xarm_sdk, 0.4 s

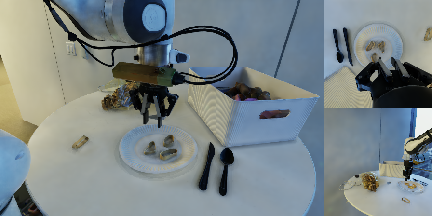R 356 -161 78, -1 -1 -100, -4 100 -1, 40. Camera -62 -355 346, 83 33 -44, 39 -92 4
arm.set_servo_cartesian([355.9, -160.6, 78.2, -179.5, -0.8, -177.5])
arm.set_gripper_position(389)

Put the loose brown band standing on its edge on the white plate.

arm.set_servo_cartesian([319.9, -97.1, 79.9, -179.8, -1.7, -177.0])
arm.set_gripper_position(386)
